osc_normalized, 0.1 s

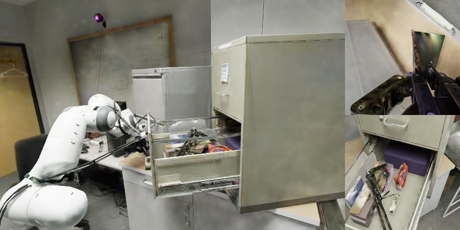R 707 244 105, 25 -28 -93, -56 74 -37, 15. Camera -170 -598 659, 80 55 -23, 56 -83 -5

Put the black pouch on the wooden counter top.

[0.003, 0.000, 0.000, 0.000, 0.000, 0.000, 0.99]
